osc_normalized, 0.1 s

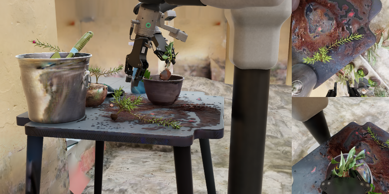R 295 -99 177, -45 54 -71, 79 62 -2, 21. L 393 288 160, 25 -6 -97, -62 75 -21, 27. Camera 244 1334 323, 10 -97 -20, -99 -10 0

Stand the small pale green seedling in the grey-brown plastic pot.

[-0.010, -0.003, -0.053, 0.001, 0.004, -0.001, 0.47, 0.000, 0.000, 0.000, 0.000, 0.000, 0.000, 0.22]
